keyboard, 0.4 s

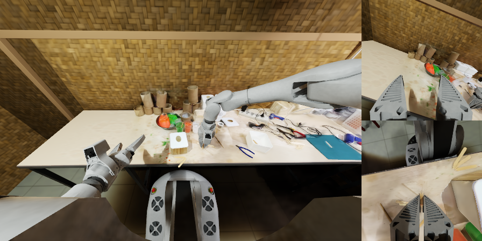R 163 611 423, 1 100 0, -98 1 18, 9. L -243 416 317, -2 39 92, 94 -32 15, 119. Base. Camera 637, 0 66 75, 100 -1 0

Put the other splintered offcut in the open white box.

R> d23 r35 w5
